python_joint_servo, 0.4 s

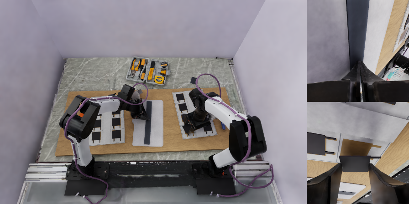R joints 17 87 54 -59 0 85, 212 -203 55, -3 -1 -100, -92 -38 3, 43. L joints -28 109 58 -9 35 -42, 280 18 33, 8 -71 -70, 3 -70 71, 0. Camera -164 10 964, 50 -2 -86, -1 -100 2
right.servo_j([0.301, 1.520, 0.935, -1.025, 0.000, 1.481])
right.gripper.move(0.043)
left.servo_j([-0.494, 1.899, 1.010, -0.162, 0.617, -0.741])
left.gripper.move(0.000)

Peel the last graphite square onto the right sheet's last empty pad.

right.servo_j([0.261, 1.474, 0.862, -0.984, 0.003, 1.684])
right.gripper.move(0.033)
left.servo_j([-0.494, 1.916, 1.015, -0.184, 0.603, -0.743])
